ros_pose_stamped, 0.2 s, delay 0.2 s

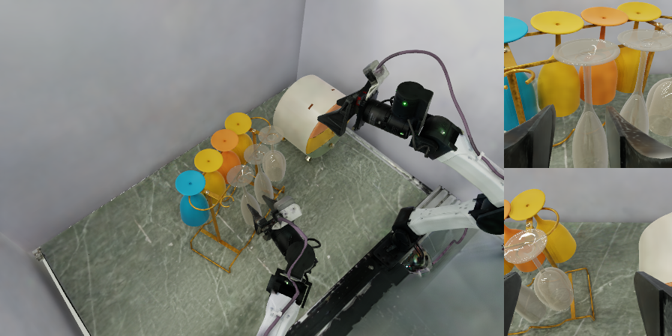R 310 -223 441, 98 19 -11, 17 -97 -17, 87. L 269 64 344, 98 -13 17, -14 -99 8, 38. Camera -65 369 1153, 43 -37 -82, -65 -76 0
right_pose: {position: {x: 0.3100, y: -0.2227, z: 0.4411}, orientation: {x: -0.744, y: -0.009, z: -0.657, w: 0.121}}
right_gripper: {position: 0.0870}
left_pose: {position: {x: 0.2694, y: 0.0637, z: 0.3440}, orientation: {x: 0.645, y: -0.017, z: 0.760, w: 0.078}}
left_gripper: {position: 0.0382}

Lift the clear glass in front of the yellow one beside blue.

right_pose: {position: {x: 0.3100, y: -0.2228, z: 0.4412}, orientation: {x: -0.744, y: -0.009, z: -0.657, w: 0.121}}
left_pose: {position: {x: 0.3143, y: 0.0493, z: 0.3081}, orientation: {x: 0.646, y: -0.014, z: 0.758, w: 0.087}}
left_gripper: {position: 0.0379}
